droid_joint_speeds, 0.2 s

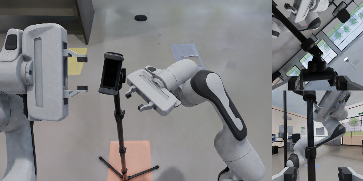R joints 140 -50 -76 -67 36 92 -19, 454 35 820, -62 78 2, 78 62 -3, 56. L joints -18 -4 33 -57 -99 76 -39, 377 148 1025, -1 -100 1, 73 0 68, 50. Camera 115 35 1288, 63 -1 -77, 0 -100 1

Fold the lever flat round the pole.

[-0.02, 0.00, -0.01, 0.00, -0.01, 0.01, 0.00, 0.29, 0.05, 0.04, 0.03, 0.03, -0.09, -0.06, -0.03, 0.35]
